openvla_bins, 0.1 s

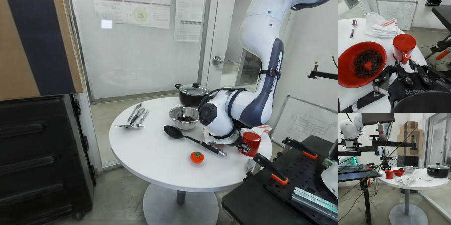R 325 154 737, 61 44 66, 53 39 -75, 34. Camera 506, 3 -89 -45

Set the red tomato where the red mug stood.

120 119 119 127 125 129 105
